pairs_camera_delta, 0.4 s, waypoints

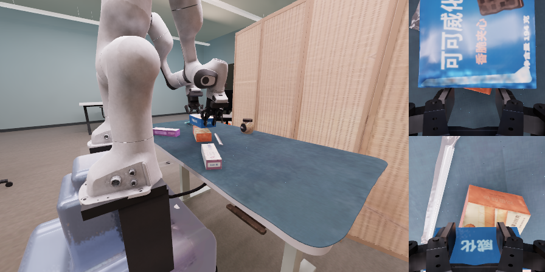R 31 -74 927, -13 82 55, -91 11 -39, 42. L -62 -131 1136, 13 99 -2, -92 11 -38, 42. Camera 291, 0 -96 -27

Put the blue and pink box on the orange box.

R: position x=-11 y=+26 z=+10 rotation rx=+0.5 ry=+1.3 rz=+0.6 grip=-1 | L: position x=+2 y=+28 z=-6 rotation rx=-1.6 ry=+1.3 rz=-0.4 grip=-1
